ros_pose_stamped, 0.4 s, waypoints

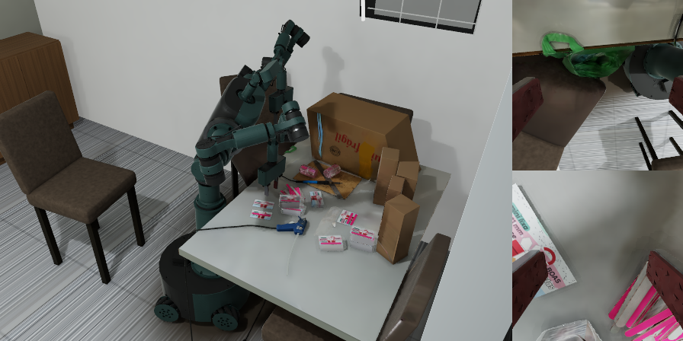R 357 -47 46, -1 0 -100, 47 88 -1, 59. L 349 308 219, 2 -2 -100, -45 -89 1, 78. Base. Head -8 63. Camera 579 -1673 1271, -15 81 -56, 98 18 0
right_pose: {position: {x: 0.3573, y: -0.0474, z: 0.0460}, orientation: {x: -0.242, y: -0.970, z: 0.002, w: 0.005}}
right_gripper: {position: 0.0588}
left_pose: {position: {x: 0.3488, y: 0.3083, z: 0.2189}, orientation: {x: 0.972, y: -0.234, z: 0.013, w: 0.006}}
left_gripper: {position: 0.0777}
base: {forward: 0.0000, left: 0.0000, turn_left: 0.000}
head: {pan: -0.139, tilt: 1.099}

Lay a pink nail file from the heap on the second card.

right_pose: {position: {x: 0.4047, y: -0.0288, z: 0.0660}, orientation: {x: -0.443, y: -0.897, z: 0.002, w: 0.006}}
right_gripper: {position: 0.0596}
left_pose: {position: {x: 0.3480, y: 0.3081, z: 0.2186}, orientation: {x: 0.973, y: -0.230, z: 0.012, w: 0.009}}
left_gripper: {position: 0.0780}
base: {forward: -0.0001, left: -0.0001, turn_left: 0.001}
head: {pan: -0.139, tilt: 1.095}
